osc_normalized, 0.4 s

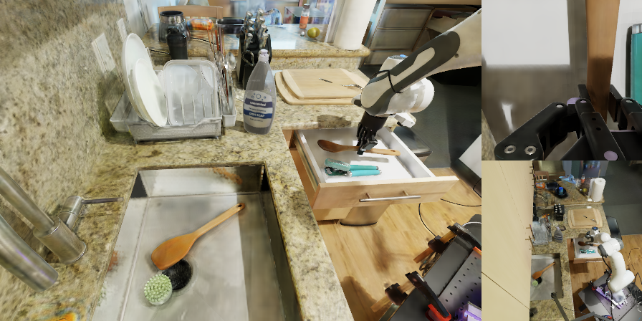R 562 -188 98, -2 0 -100, -76 65 2, 24. Camera 275 599 670, 59 -44 -68, -58 -82 3

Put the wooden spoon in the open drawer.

[-0.012, 0.006, -0.161, 0.000, 0.000, 0.000, 1.00]
